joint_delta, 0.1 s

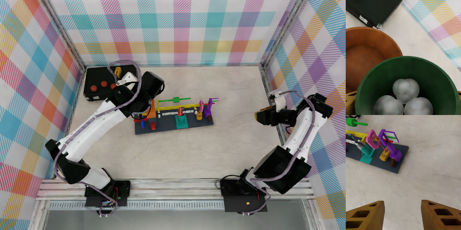R joints -41 77 74 -82 -50 -64, 256 -355 241, 54 54 -64, 51 -82 -25, 36. L joints -46 86 96 -64 -34 -81, 320 117 308, 73 5 -68, 51 -70 50, 75. Camera -163 1 960, 50 1 -87, -1 -100 -1

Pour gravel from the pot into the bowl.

R500500500500500500499 L553459484534649471460
